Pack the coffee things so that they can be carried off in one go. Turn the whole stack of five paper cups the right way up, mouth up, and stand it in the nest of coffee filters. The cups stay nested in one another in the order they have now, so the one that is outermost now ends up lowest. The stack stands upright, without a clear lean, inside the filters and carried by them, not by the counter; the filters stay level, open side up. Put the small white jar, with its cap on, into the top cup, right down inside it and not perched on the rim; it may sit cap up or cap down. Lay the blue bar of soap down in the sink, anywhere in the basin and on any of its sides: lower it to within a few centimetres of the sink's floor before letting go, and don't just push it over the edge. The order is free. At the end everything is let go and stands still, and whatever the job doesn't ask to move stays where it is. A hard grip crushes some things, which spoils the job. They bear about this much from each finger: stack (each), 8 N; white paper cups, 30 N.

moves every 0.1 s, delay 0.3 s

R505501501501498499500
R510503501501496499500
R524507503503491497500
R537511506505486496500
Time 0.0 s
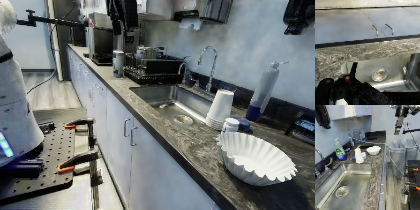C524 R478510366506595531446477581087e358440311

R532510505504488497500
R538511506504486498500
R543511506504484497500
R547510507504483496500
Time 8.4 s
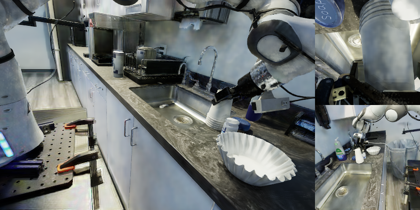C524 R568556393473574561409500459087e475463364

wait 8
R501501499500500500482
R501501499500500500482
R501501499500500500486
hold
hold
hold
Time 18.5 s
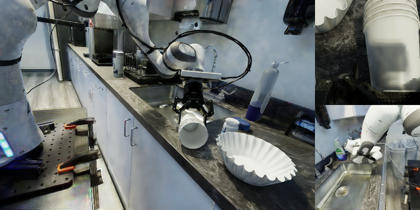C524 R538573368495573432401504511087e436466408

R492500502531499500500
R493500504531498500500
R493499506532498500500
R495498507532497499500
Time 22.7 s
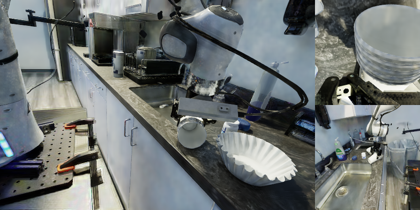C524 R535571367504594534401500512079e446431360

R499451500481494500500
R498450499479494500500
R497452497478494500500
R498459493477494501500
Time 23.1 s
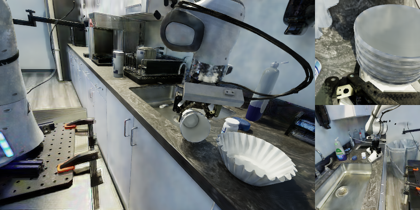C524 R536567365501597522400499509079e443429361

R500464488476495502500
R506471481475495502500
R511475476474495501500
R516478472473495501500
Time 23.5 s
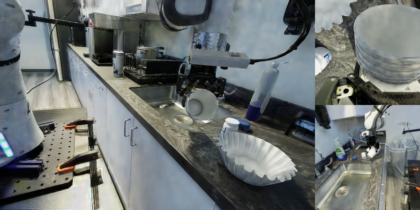C524 R537552365503600496400503501079e434425359

R520481469472495500500
R526484465471495500500
R530486462470495499500
R535488458471495499500
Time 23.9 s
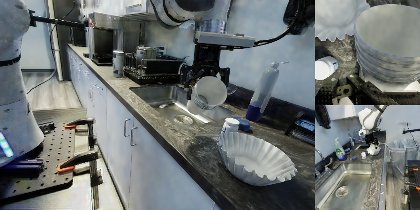C524 R540545361504596473400503494079e433425362

R537490457472496498500
R533491461475497499500
R534493460476497499500
R536493458476497498500
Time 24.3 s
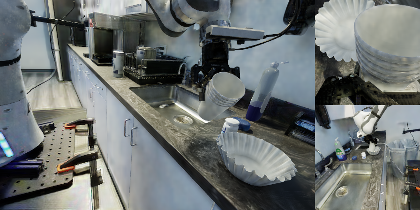C524 R548542352509587452401503487079e436430371

R533494461478497498500
R535496461477497497500
R538499461475496496500
R535507465475495495500
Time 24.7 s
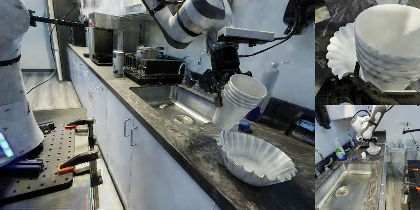C524 R556541345513577437402502482079e441436379

R531515469477495495500
R524525476481496496500
R518529481486498497500
R514523486490499498500
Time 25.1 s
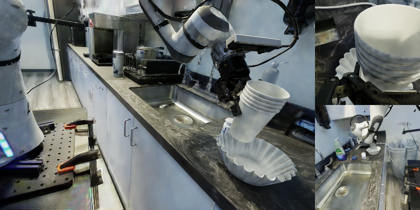C524 R565542335519560423403502477079e447447387

R511521489494499499500
R509518491496500500500
R507516492
R506514493
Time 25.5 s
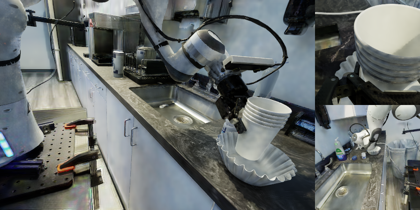C524 R568550331523550417403501475079e451457394

R506511493
R505510493
R505509493
R504510493
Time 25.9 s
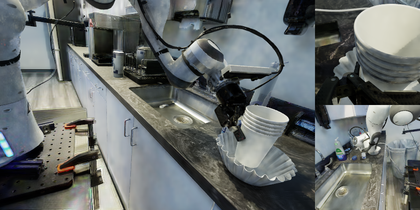C524 R569556331523548415403501474079e453462395

R504510493
R504509493
R504508493
R504506494
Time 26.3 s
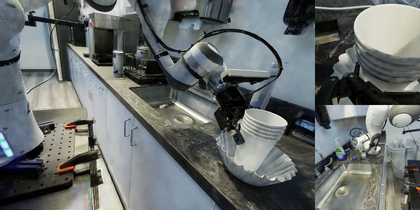C524 R570558331523548415403501474079e454463395

R504504494
R503503494
R503502493
R503502493
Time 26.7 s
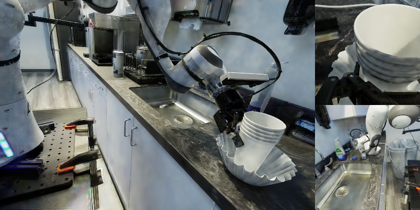C524 R570560331523548415403501474079e455465395

R503502494
R502500495
R501499498
hold
R499499501
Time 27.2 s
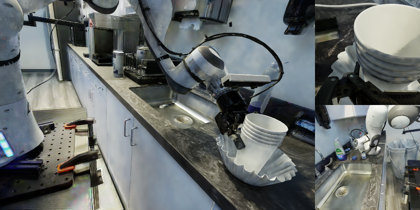C524 R570561329523548415403501475079e456465395

R498499501
R498499500
R498498500
R498498500
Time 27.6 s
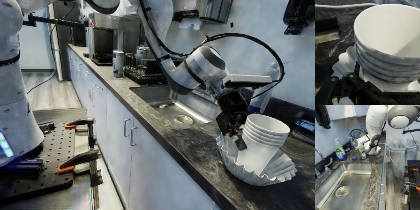C524 R571561329523548415403501474079e457465394

R498499500
R498499500
hold
hold
hold
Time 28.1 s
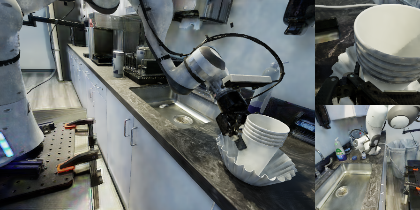C524 R571561329523548415403501475079e457465394

R499499501500500500508
R499499500500500500508
R499499500500500500507
hold
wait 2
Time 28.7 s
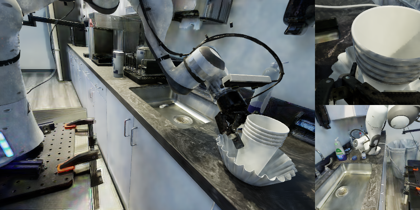C524 R571561329523547415403500475087e456465394

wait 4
R499500502
R498499504
R496498512
R494496519
R491489529
R490483537
R491485530
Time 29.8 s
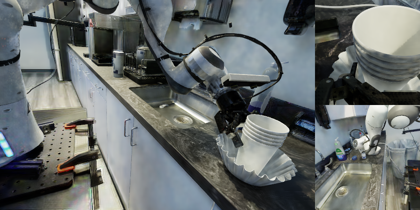C524 R570561331523547415403500474087e455465395

R494483532505501500500
R497482533508502501500
R498487525508502501500
R504493529514504502500
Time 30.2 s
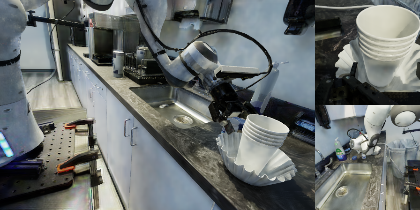C524 R568556340524546414403501474087e451462397

R508500533519505504500
R516506536524506505500
R522508537528506506500
R526509536529506506500
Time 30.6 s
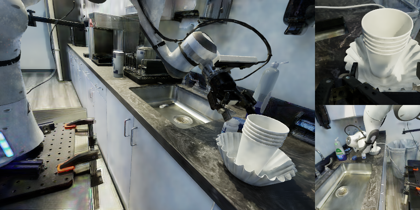C524 R568551347523549416403504475087e449458396

R528509536530506506500
R528509537530505506500
R528510539530505506500
R528510540530505505500
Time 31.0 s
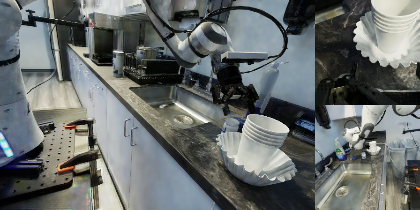C524 R573553358516570431401507485087e454455389

R528510541530504505500
R529510540529504505500
R529511540529504504500
R524511529521502503500
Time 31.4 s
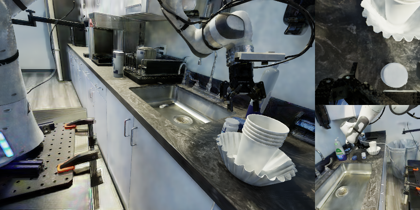C524 R579554367509586449400507494087e461455381

R524513527519501503500
R523514527518500503500
R523514528518500502500
R520513520514499501500
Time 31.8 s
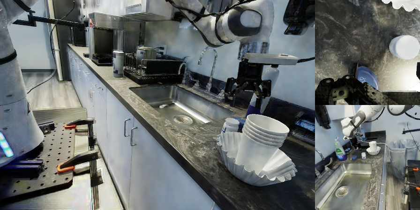C524 R585554377504597476400505504087e468458373

R519512516512499501500
R517511516511499501500
R516510516511499501500
R515510515511498501500
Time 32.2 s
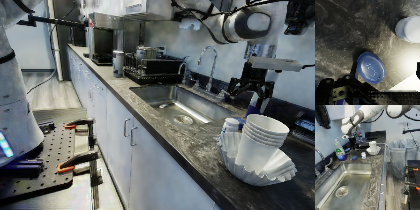C524 R589556383502599489400503508087e472462370

R515510514510498501500
R513510511508498501500
R513510510508498500500
R513510511509498500500
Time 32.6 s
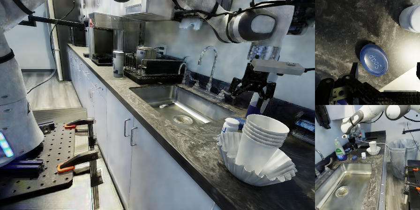C524 R591556387501600497401501510087e474464368

R512510510508498500500
R510509507506497500500
R509508505505497500500
R508508505504497500500
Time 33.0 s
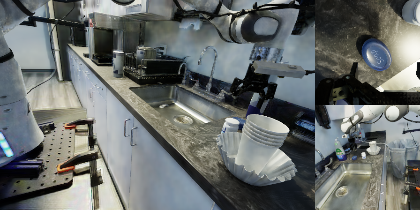C524 R592557389500600502401500512087e476466367

R508508505504497500500
R507508505504497500500
R507508503503497500500
R505506501502498500500
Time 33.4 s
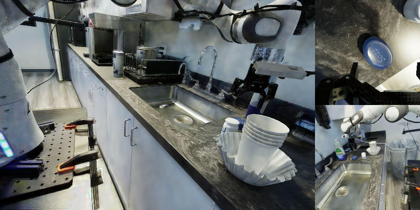C524 R593557389500600504401500512087e476468366

R503502501
hold
R500498502
R499498501
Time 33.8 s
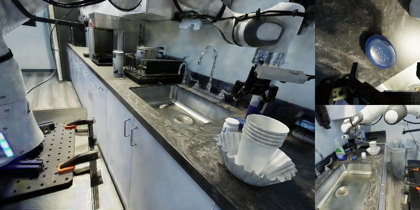C524 R595559390500600507400499510087e478470365

hold
hold
R498500499
R498500499
